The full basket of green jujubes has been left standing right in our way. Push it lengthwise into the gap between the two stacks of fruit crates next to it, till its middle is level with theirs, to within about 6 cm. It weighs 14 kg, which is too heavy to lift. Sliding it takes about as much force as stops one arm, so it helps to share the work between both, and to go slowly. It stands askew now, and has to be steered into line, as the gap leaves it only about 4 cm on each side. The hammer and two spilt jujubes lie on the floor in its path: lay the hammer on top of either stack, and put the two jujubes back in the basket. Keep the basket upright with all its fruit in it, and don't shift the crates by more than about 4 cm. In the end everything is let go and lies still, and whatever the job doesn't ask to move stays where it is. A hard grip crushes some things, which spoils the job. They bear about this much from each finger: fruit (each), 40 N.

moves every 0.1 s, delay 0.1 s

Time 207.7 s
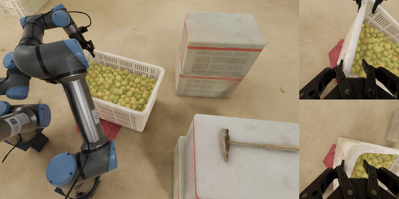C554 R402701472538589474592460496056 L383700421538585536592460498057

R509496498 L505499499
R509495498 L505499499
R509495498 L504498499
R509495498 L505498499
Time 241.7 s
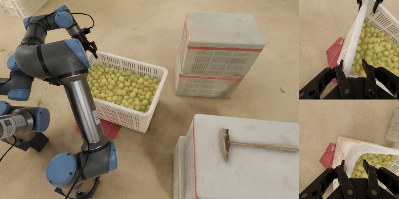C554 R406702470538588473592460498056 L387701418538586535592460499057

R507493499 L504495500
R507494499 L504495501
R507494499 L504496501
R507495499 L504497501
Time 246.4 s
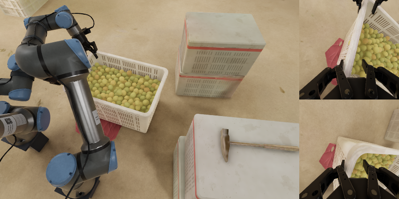C554 R406703470539588473591459498056 L388701420539585536591459498056

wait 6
L499500498500500501500
R499498499 L499501496
R501498499 L500500496
R502498499 L501499498
R504497500 L502499499
R504497500 L502498500
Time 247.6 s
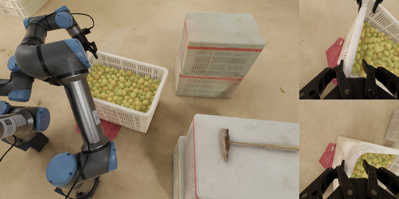C554 R406703469539588473591459498056 L388702418538585536591460498056

R505497500 L503498500
R506496500 L503498500
R506496500 L503497500
R507495500 L503497500
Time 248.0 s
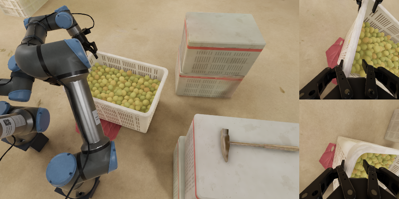C554 R406703469539588473591460498056 L388702418538585536592460498057

R507495500 L503496499
R500500500 L500500500500500500500
L500500500
R499500500 L499502501
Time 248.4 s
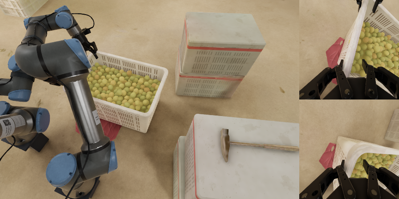C554 R406703469539588473591459498056 L388702418537586536592460499056

hold
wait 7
R500498501 L499500500
R500497501 L499499501500500499500
R502497501 L500498501
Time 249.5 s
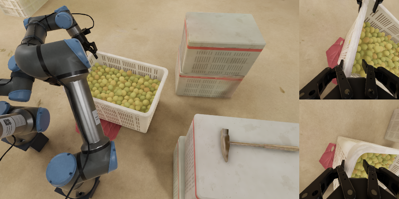C554 R406703469539588473591459498056 L388702418538585536592460499056

R503498500 L501498500
R504498500 L502499499
R505498500 L502498500
R506497500 L502498501
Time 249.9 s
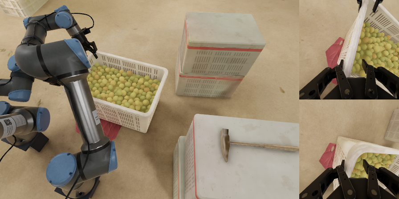C554 R406702469539588473591459498056 L388702418538585536591460499056

R507497499 L502498501
R507497499 L503497501
R508496499 L503497500
R508495499 L503496500
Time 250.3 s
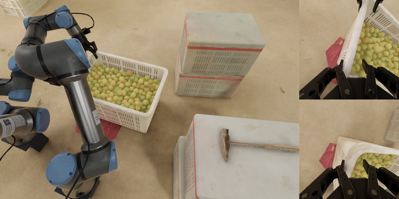C554 R406702469538588473592460498056 L388702418538586536592460499057

R508495499 L503496500
R508495499 L503496500
R509494499 L504495500
R509494499 L504495500
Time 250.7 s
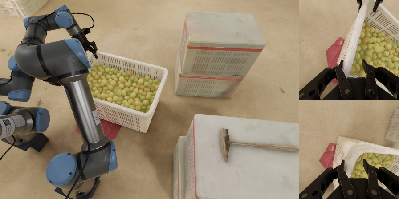C554 R406702469538588473592460498056 L388701418538586535592460499057

R509494499 L504495500
R509495500 L503495501
R509494500 L504495501
R509495500 L504496501
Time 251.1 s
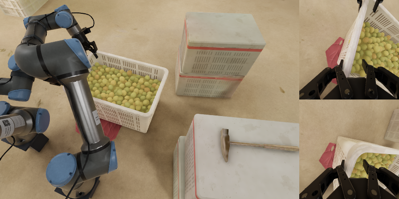C554 R407702469538588473592460498056 L388701418537586535592460499057

R509495500 L504496501
R508496499 L503497500
R508496499 L503497500
R509496499 L503497500
R509496499 L504498500
R509496499 L504498500
R509496499 L504497500
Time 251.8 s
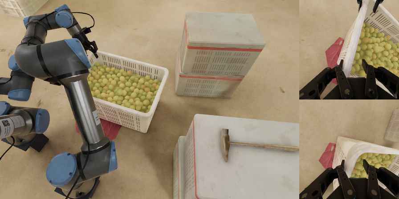C554 R407701469538588473592460498056 L389700418537586536592460499057

R509496499 L504497500
R509496499 L504498500
R509496499 L504498500
R509496499 L504498500
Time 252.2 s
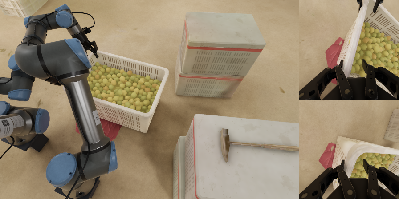C554 R407701469538588473592460498056 L389700418537586536592460499057

R509496499 L504497499
R509496498 L504497499
R509496498 L505497499
R510497499 L505498500
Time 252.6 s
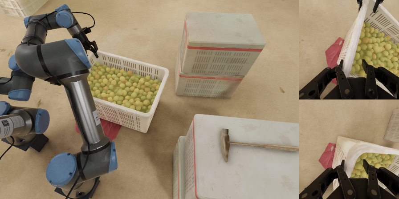C554 R408701469538588473592460498057 L389700418537586536592460499057

R510497499 L504498500
R509496499 L504498500
R509496498 L504498499
R509497498 L504498499
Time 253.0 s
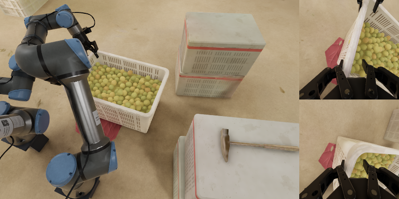C554 R408701469538588473592460498057 L389700418537586536592460499057

R509496499 L504498499
R510496499 L505498499
R510496499 L505497500
R510497499 L504498499
R509496498 L504498499
R509496498 L504497499
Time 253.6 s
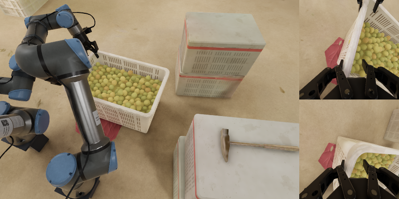C554 R408701469538588473592460498057 L390700418537586536592460499057

R510497499 L504498500
R510496499 L504498500
R510497499 L504498500
R510496498 L504498499
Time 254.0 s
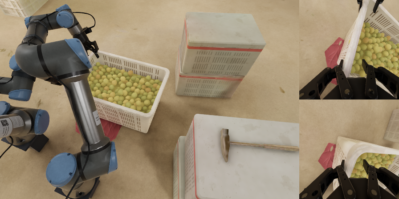C554 R408701469538588473592460498057 L390700418537586536592460499057

R510496498 L505498499
R510496498 L505497499
R510496498 L505497499
R510496498 L505498499
R510496499 L504497500
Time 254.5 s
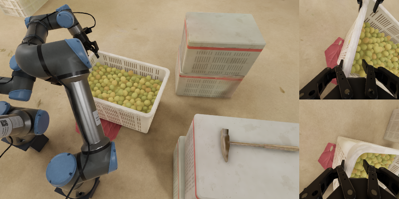C554 R409701469538588473592460498057 L390700418537586536592460499057

R510496499 L505497500
R509496499 L504498500
R509497499 L504498500
R509496499 L504498500
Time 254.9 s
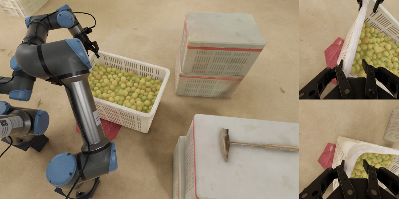C554 R409701469538588473592460498057 L391700418537586536592460499057

R509496498 L504498499
R510496498 L504497499
R509497498 L504498499
R509497498 L504498499
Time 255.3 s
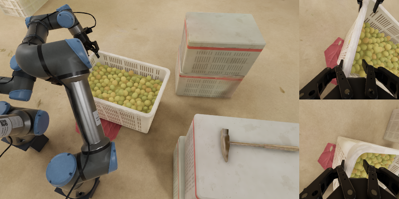C554 R409701469538588473592460498057 L391700418537586536592460499057

R509496499 L504498500
R509496499 L504497500
R509496499 L504497500
R508497498 L503498499
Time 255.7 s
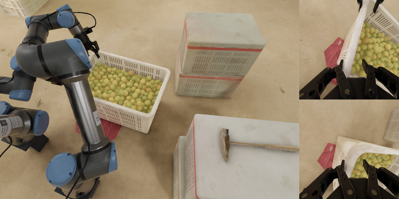C554 R410701469538588473592460498057 L391700418537586536592460499057

R508497498 L503498499
R508497499 L503498499
R508497499 L503498500
R508497499 L503498500
R508497499 L503498500
R508497499 L503498500
R508497499 L503498500
R508497499 L503498500
R509496499 L503498500
R509497499 L504498500
R509497499 L504498500
R509497499 L504498499
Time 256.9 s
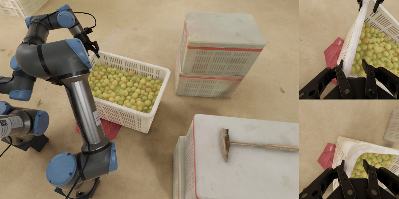C554 R410701469538588473592460498057 L391700418537586536592460499057

R509496498 L504498499
R509496498 L504498499
R509496498 L504498499
R509496498 L504497499
R510496498 L504497499
R510496499 L504497499
R510496499 L504498500
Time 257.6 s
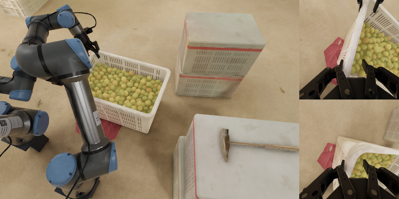C554 R410701469538588473592460498057 L391700418537586536592460499057

R500500500500500500500 L500500500500500500500
R500500500 L500500500
L498497500
R496499502 L495500501
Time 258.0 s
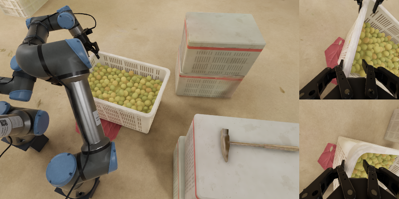C554 R409703469538588473592460498056 L390701418537586536592461499056

R496498502 L491500501
R497499501 L495500500
L496500500
hold
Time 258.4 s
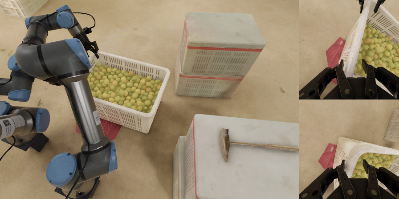C554 R408702470538589473592460498056 L388701418537586536592460499056

hold
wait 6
R501500500 L502500501
R502500500499499499500 L504500501
R502500500 L505501501
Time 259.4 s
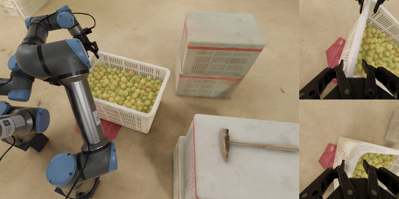C554 R408702470538588473592460498056 L388701418537586536592460499056

R503499500 L504500501
R502499500 L504500501
R502499500 L505500501
R503498500 L504499501
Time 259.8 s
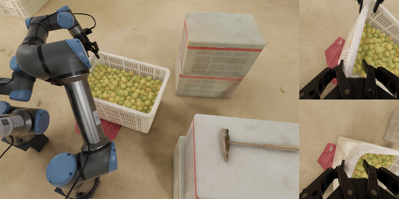C554 R409703469539588473591459499056 L390702418537586536592460499056

R504498499 L503499501
R504498499 L502498501
R504497499 L503498500
R504496500 L502498500
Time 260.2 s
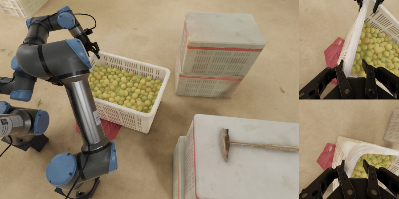C554 R410703469539588472591459499056 L391702418537586536592460499056

R506495500 L503497500
R506495500 L503497500
R506494500 L503497500
R506494500 L504496500
